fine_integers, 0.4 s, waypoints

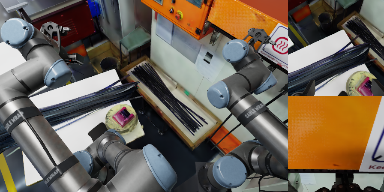R 467 -433 510, 54 -61 -58, -75 -66 0, 0. L 375 370 534, 49 0 -87, 0 -100 0, 88. Camera -141 32 1084, 54 2 -84, 4 -100 -1
46716,-43294,51026,22767,-10245,11754,25,37526,36983,53383,30342,9,8009,8760

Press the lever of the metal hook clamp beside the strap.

45929,-41534,50994,22728,-10283,11773,0,37526,36983,53385,30341,9,8009,8760
